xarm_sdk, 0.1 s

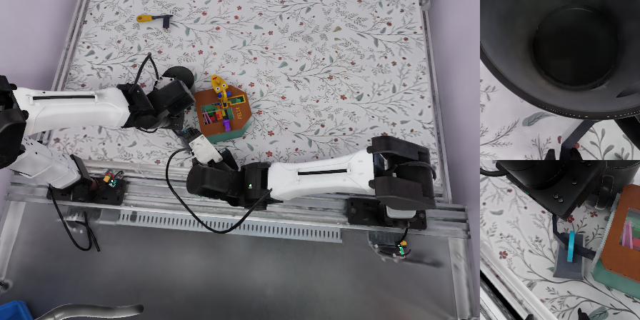R 86 92 108, 57 55 -61, 68 -74 -3, 29. L 222 198 47, 45 1 -89, -4 -100 -3, 9. Camera -154 -21 854, 31 2 -95, 8 -100 1
right.set_servo_cartesian([86.1, 91.8, 107.6, -177.6, -52.1, 40.7])
right.set_gripper_position(265)
left.set_servo_cartesian([222.3, 197.8, 47.3, -178.1, -26.7, -3.1])
left.set_gripper_position(83)

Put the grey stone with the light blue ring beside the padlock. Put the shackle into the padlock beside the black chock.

right.set_servo_cartesian([86.1, 91.9, 107.7, -177.5, -52.1, 40.6])
right.set_gripper_position(276)
left.set_servo_cartesian([222.8, 197.3, 47.6, -178.1, -26.7, -3.0])
left.set_gripper_position(244)
